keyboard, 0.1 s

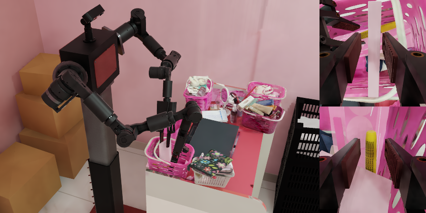R 61 1249 1289, -24 97 -8, -17 -12 -98, 32. L 26 1153 1349, -5 87 -50, -88 20 43, 27. Camera 1321, 0 56 83, 100 0 0

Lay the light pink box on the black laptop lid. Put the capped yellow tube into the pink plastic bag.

R> a1 f2 x5 L> x4
